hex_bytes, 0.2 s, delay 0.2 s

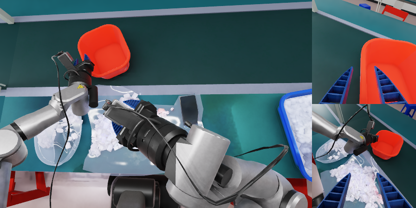R -139 487 76, -65 62 43, 55 0 83, 55. L -419 743 382, -27 45 85, 90 -21 39, 45. Camera 867, -8 98 20, 100 8 0

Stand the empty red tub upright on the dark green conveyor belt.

80080080080080080074186780779780C800800726
